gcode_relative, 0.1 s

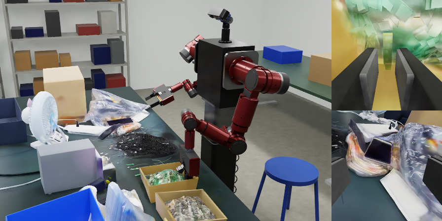R 286 -440 136, 92 -2 -39, 10 -95 29, 78. L 374 406 45, 0 0 -100, -9 -100 0, 17. Camera 945 1676 884, -32 -88 -34, -94 34 0

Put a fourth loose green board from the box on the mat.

T2 G91 G1 X-0.1 Y0.2 Z-1.3 A0.0 B0.0 C0.0 S17.0
